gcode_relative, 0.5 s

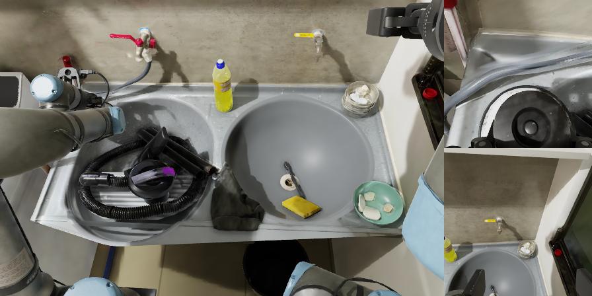R 260 -229 729, 80 -18 -57, -14 -98 11, 87. L 663 536 95, 54 5 -84, 8 -100 0, 60. Camera -109 -12 996, 55 7 -83, 6 -100 -5

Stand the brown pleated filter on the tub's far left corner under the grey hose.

T2 G91 G1 X27.3 Y7.0 Z-7.4 A0.0 B0.0 C0.0 S20.2
